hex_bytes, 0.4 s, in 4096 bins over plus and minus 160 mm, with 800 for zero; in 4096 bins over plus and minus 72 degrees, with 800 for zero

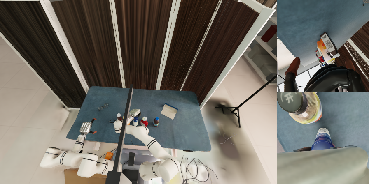R -22 1100 552, -1 100 0, 41 1 91, 42, tips -3 99 118, -14 133 138, -22 88 97, -31 92 71, -55 89 70. L -404 1097 463, 73 57 37, -10 -46 88, 100, tips 28 65 139, 35 157 145, 43 80 90, 57 86 78, 70 89 63. Camera 1264, 0 78 62, 100 0 0

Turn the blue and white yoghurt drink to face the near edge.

8018028058038017FF5067ED7AD86480988180C800800800800800800800800800800800800800800800000800800800800800800800800800800800800800800800
